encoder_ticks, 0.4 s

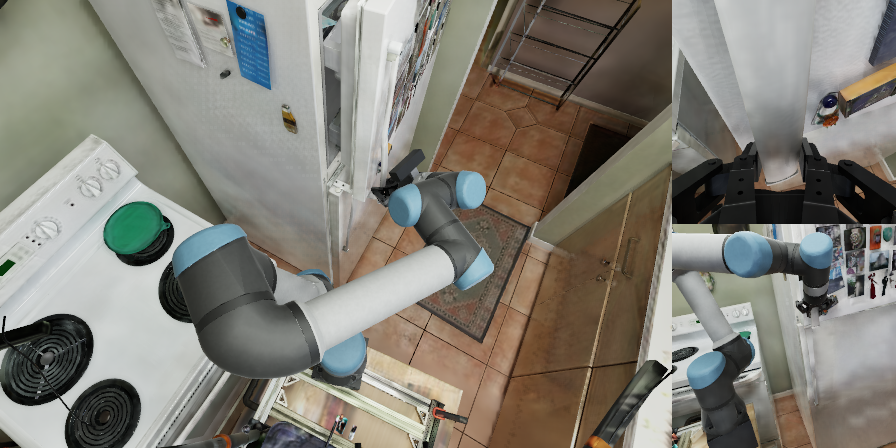R joints -229 -109 121 -86 -48 -114, 417 -20 275, 37 60 -71, 85 -52 0, 30. Camera -115 -13 1074, 44 10 -89, 22 -98 0
-555,811,3429,1068,1507,752,30

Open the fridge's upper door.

-598,852,3385,1129,1485,663,20
